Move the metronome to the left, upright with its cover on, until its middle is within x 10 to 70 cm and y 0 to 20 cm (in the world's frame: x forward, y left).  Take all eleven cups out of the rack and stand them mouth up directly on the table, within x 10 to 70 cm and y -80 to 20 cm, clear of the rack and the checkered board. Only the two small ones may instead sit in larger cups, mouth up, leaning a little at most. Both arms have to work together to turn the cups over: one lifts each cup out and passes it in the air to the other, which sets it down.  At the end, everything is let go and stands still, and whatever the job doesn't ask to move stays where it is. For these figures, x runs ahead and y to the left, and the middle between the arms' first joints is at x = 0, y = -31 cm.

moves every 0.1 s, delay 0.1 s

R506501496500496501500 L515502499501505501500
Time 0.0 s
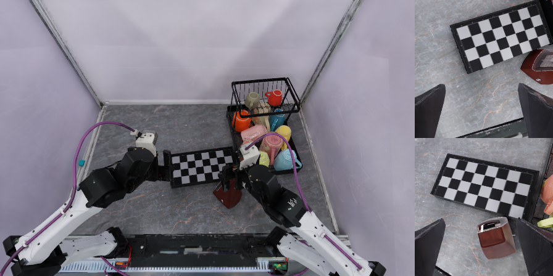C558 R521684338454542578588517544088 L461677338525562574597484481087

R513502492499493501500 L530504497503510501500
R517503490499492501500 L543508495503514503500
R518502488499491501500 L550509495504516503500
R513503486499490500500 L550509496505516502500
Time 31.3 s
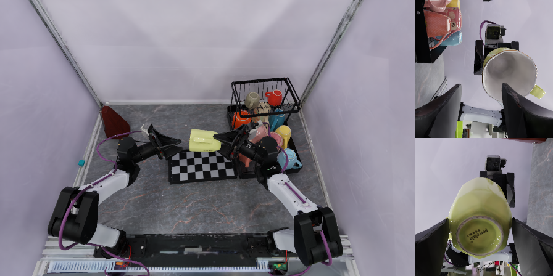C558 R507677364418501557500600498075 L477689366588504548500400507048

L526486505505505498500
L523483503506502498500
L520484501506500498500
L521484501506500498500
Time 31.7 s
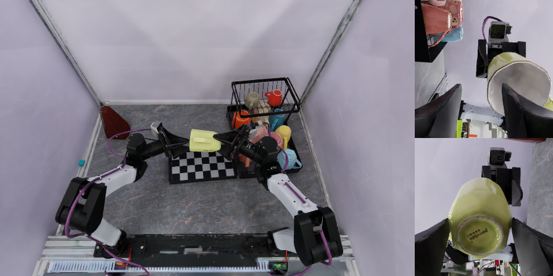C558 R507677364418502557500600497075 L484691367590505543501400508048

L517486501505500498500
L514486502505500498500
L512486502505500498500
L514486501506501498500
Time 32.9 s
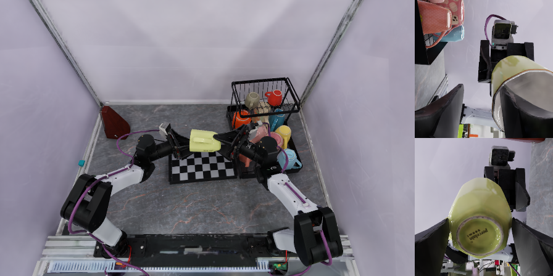C558 R507678364418502557501600497075 L492692366591505542502400508036

R500497500 L505487500504501498500
R500498500 L505488500504501498500
R500497500 L504489500503501498500
R500498500 L502493500
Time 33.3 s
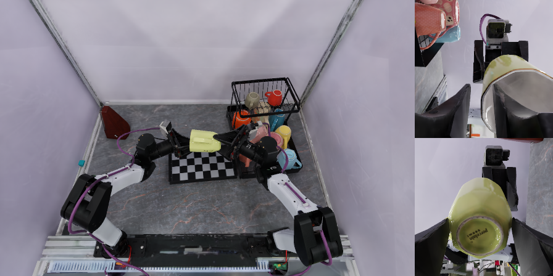C558 R507678364418503558501600497075 L493689366591503542501400505027

L500497500501500499484
L500499500500500499483
L500500500500500500488
hold
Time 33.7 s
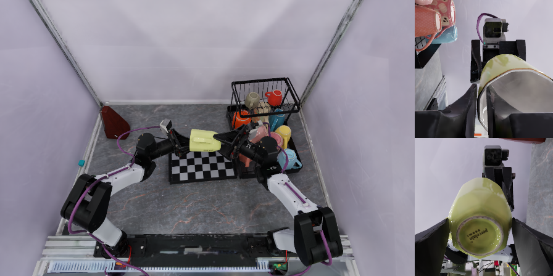C558 R507677364418502558500600498075 L494688366591501541500400503011

hold
hold
hold
L500501500499500500490
L500501500499500500490
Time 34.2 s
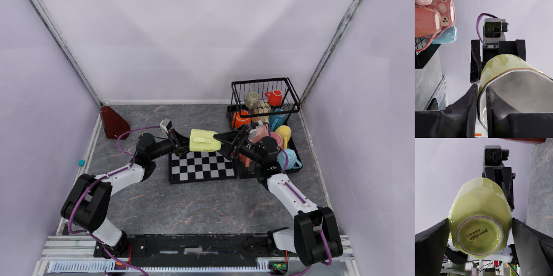C558 R507677364418502558500600498075 L494688366591501541500400502009

L500502500498500500492
L500502500498500500492
L499502500498500500493
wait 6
R500501500499500500514
R500501500500500500513
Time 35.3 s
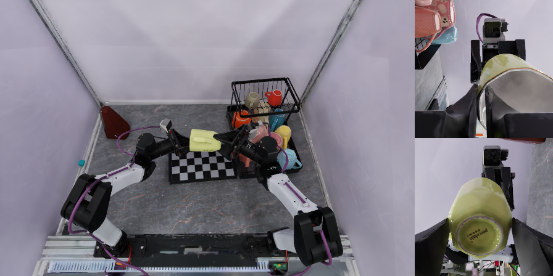C558 R507677364418502558500600497075 L494688366591501541500400502008

R500500500500500499512
R500503500 L500497499502500500494
R500503500 L500496499504500500494
R500503500 L500496499504500500494
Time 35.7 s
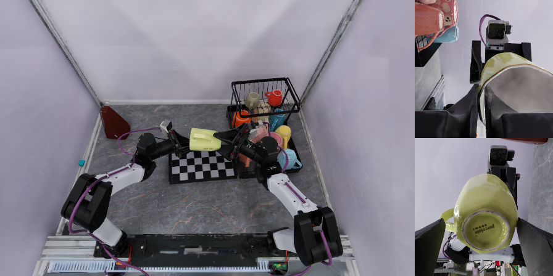C558 R507677365418501558499600498087 L494689367591503542500400507007

R500503500 L500496499504500500494
R509507489498498498500 L500496499504500500494
R519511478496495497500 L500496499504500500494
R519511474496494497500 L500496499503500499494
R527516471496495494500 L497501501501500503494
R530524471494494491500 L494506502499500507494
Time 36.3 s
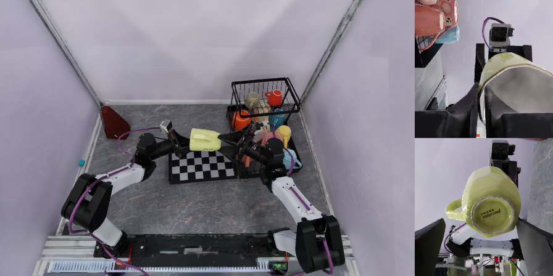C558 R512675361417500556500600500087 L494689366591503542501400505007

R536530470493495488500 L492511504497500511494
R529531474492495490500 L493507503498500510494
R528534474492494486500 L488497506500500512494
R530536475491492483500 L484488509502500515494
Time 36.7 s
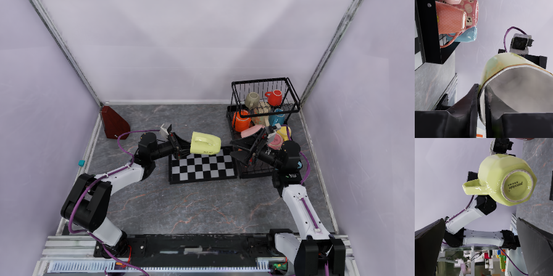C558 R523675355417506556509600502087 L492698367590516541512401512007

R531533479492493482500 L483482510504501514494
R536526481495493479500 L478479512504500518494
R535527480495491477500 L474483513503500522494
R538530484494491475500 L471486515502500526494
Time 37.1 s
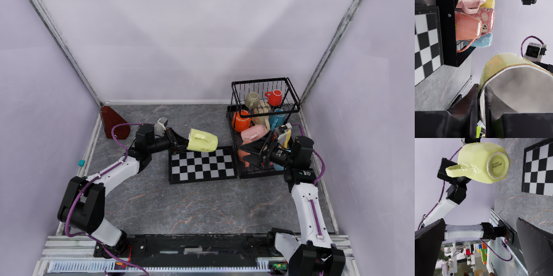C558 R534679353419521555527596503087 L487697371585530543527405511007

R540533487493491474500 L468487515502499527494
R537535486492490474500 L467492515500499528494
R537535487492491473500 L467500514497499529494
R538535488492491472500 L467507515495499530494
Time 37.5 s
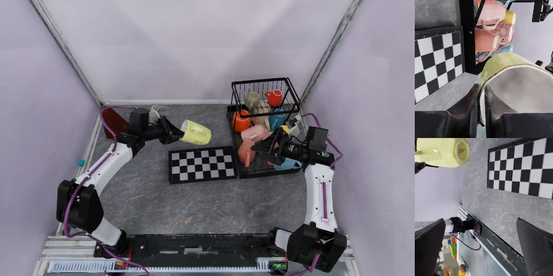C558 R547682355425541553552585507087 L478691379574547548550414507007

R539535489492492471500 L466511515494499531494
R539534491492492471500 L466511513494498530494
R540533492492493471500 L466508513495498530494
R541532494493493472500 L466506513496498529494
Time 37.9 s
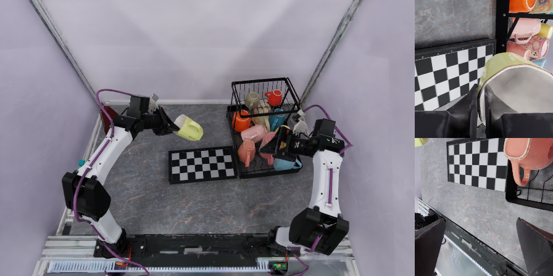C558 R559688357437560549573567511087 L470692387556567549573432510007

R542532495493494472500 L466506514496498529494
R543531496493494472500 L467509514496497529494
R543531497493494471500 L468511514496497530494
R543530498493494471500 L470516514496496530494
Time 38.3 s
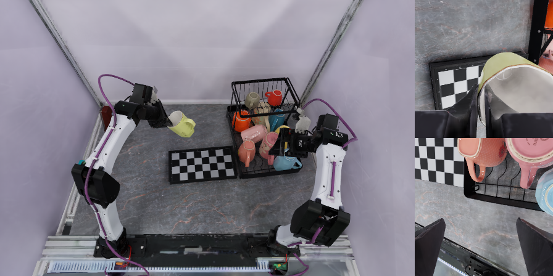C558 R572694359455575547589543516087 L461693394533580550588455513007

R544529499493494471500 L471518515496496530494
R544528502494494471500 L478524516497496528494
R544527505496494471500 L482528519499497527494
R534523503496495477500 L488534516499497521494
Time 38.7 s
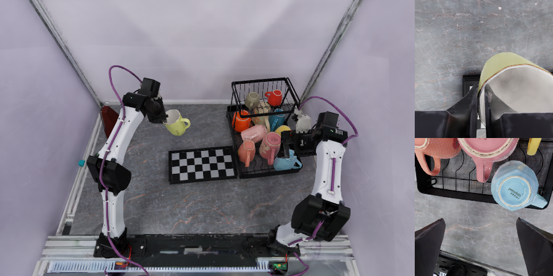C558 R584700361475586545596518519087 L454700403508586550597481517007

R523521499495497484500 L492534512500498516494
R513522495493498491500 L495529510501498511494
R506523493492498495500 L498523510503499507494
R501522491492498498500 L500518507502499504494
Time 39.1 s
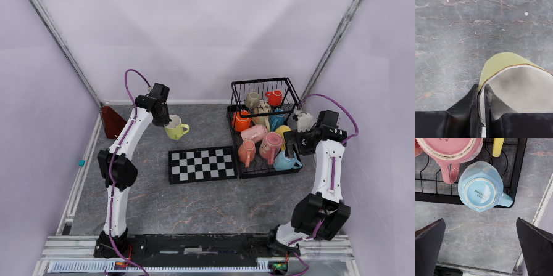C558 R592702363490588547598500521087 L452711406494588548598497518007

R499520491492498499500 L501516504
R497520490492498500500 L501513500500500501494
R496518491492499501500 L501511498
R496519491492499502500 L501504497500500501494
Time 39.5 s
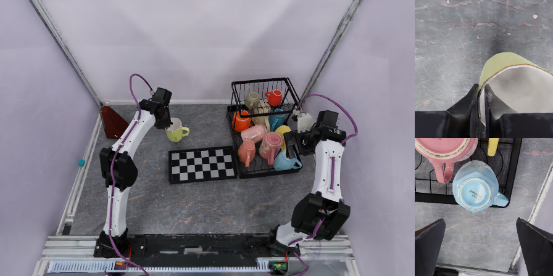C558 R593703363492588546598498522087 L451718406492588547598499518007

R496516491493499502500 L501502497
R497511492495499501500 L501500496500500500494
R498505494497500501500 L501501495
R498501496 L501496495
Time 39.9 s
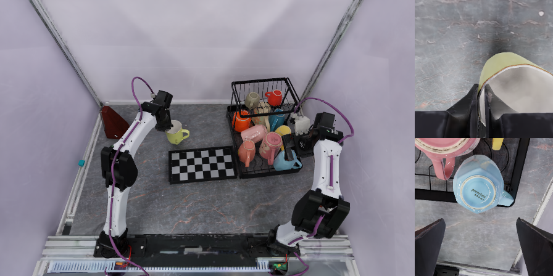C558 R593707362491590541597500523087 L451722406491589546598500518007

R498499497 L501494496
R499499498 L502491497
R499499498 L502489497
L502488497
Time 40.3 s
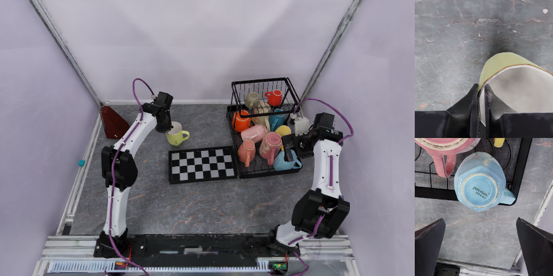C558 R592707361490591540597500523087 L451724406491589545598501518007

L502489497
L501488497
L501488497
L499489497
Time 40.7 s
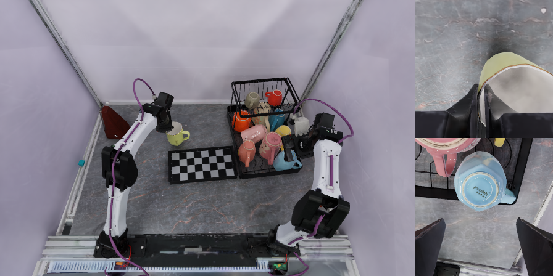C558 R592707361490591540597500523087 L452724405492589545598500518007

L498491498
L498495498
L498500499
L499504499
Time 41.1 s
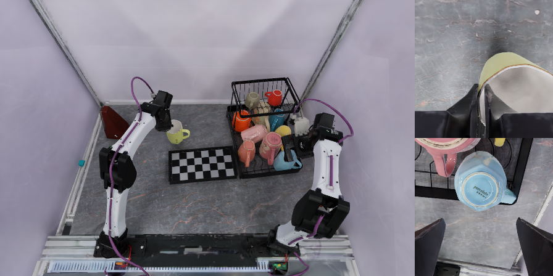C558 R592707361490591540597500523087 L452720405492588547598499518007

L499504499
L499504499
L499504500
L500503500
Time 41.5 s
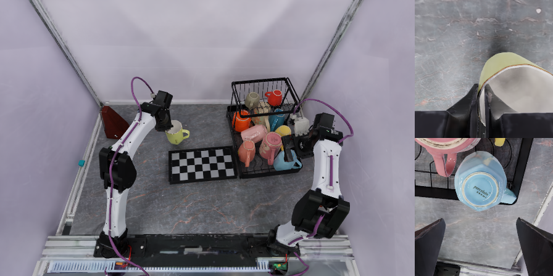C558 R592707361490591540597500523087 L452720405492588547598500518007

L500503501
L500503501
L500503501
L500503501
L500503501
L500503501
L500503501
L500502501
L500502501
R500510509501498500500 L501507503
R500519517503497499500 L501511505
R499529522503496500500 L501514504
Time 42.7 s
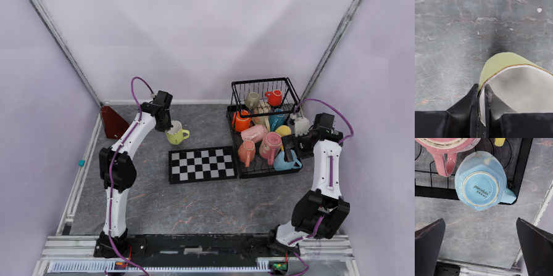C558 R592708361490591540597500523087 L452720405492588546598500518007

R497534525502496500500 L501516503
R497533524501496500500 L500516502
R497531521 L499515501500501500494
R498524515500498500500 L500509501
